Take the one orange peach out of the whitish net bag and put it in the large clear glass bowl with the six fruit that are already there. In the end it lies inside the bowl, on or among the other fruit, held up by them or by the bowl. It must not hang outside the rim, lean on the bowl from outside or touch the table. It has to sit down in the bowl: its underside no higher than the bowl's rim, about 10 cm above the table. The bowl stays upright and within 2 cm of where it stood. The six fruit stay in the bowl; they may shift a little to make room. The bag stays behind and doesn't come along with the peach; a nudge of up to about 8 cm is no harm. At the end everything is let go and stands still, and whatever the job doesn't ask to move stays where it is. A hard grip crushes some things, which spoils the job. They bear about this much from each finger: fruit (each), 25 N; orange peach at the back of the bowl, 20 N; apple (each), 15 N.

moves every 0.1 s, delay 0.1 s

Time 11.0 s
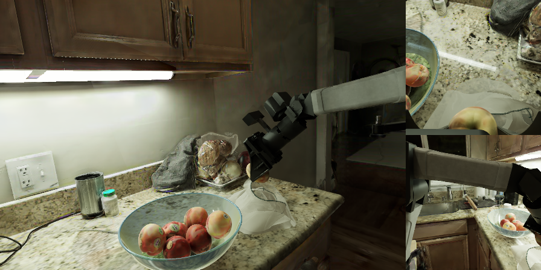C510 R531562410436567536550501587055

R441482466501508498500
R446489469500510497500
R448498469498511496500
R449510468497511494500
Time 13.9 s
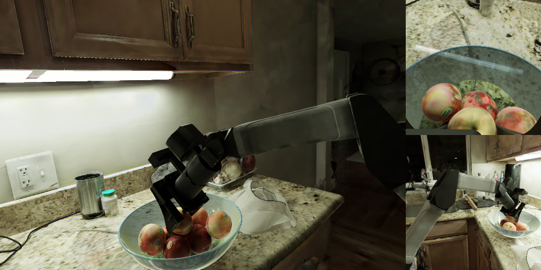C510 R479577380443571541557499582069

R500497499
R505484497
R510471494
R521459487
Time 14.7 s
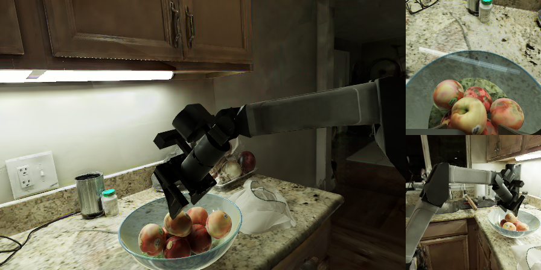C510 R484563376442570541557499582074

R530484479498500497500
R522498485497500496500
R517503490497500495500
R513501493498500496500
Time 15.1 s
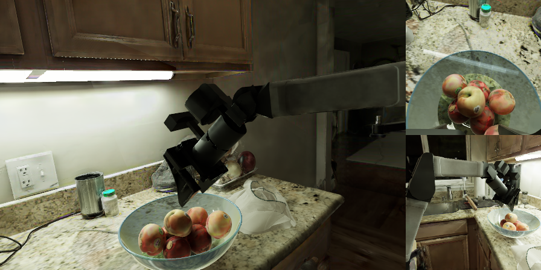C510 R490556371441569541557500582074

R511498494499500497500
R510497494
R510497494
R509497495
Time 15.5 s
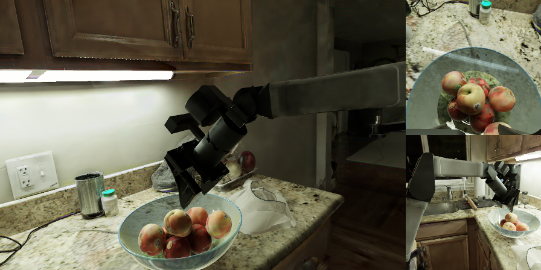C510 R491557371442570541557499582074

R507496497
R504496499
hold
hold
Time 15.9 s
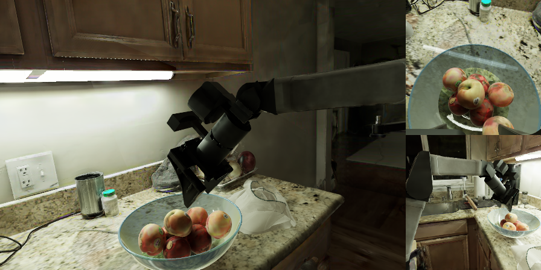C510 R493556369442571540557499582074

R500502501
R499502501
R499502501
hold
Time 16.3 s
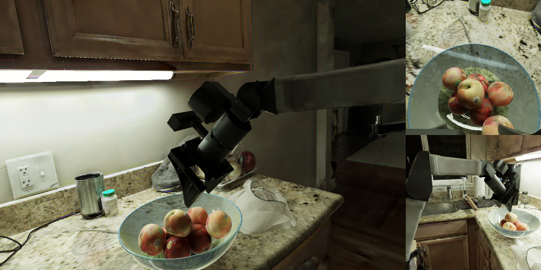C510 R493556369443571540557499582074

hold
hold
hold
hold
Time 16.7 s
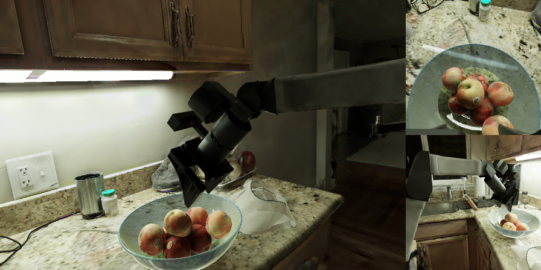C510 R493556369443571540557499582074

hold
hold
hold
hold
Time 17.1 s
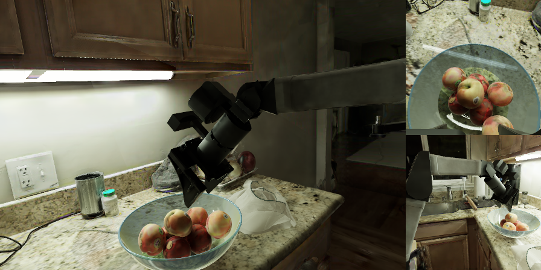C510 R493556369443571540557499582074

done
